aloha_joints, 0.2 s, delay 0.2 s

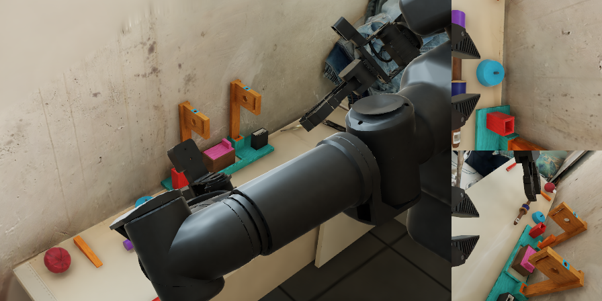R joints -93 -74 109 -135 -110 21 -9, 359 -44 172, 25 73 -64, 65 -62 -45, 25. L joints 103 95 61 -133 86 -8 49, 438 287 78, 77 1 -64, 2 -100 0, 49. Camera -318 775 904, 60 -51 -61, -65 -76 0
[1.795, 1.656, 1.061, -2.318, 1.498, -0.139, 0.854, 0.46, -1.622, -1.290, 1.906, -2.361, -1.927, 0.374, -0.162, 0.24]

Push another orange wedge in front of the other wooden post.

[1.636, 1.534, 1.203, -2.255, 1.771, 0.248, 0.704, 0.54, -1.622, -1.290, 1.906, -2.361, -1.927, 0.374, -0.162, 0.24]
